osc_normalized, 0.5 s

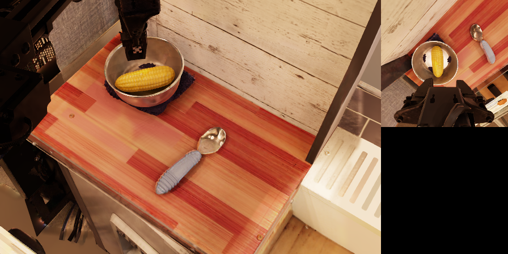R 350 111 143, 0 0 -100, -70 -72 0, 41. Camera 40 -190 595, 45 31 -84, 57 -82 0

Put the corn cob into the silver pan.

[-0.002, 0.006, -0.004, 0.010, -0.020, -0.004, -0.50]
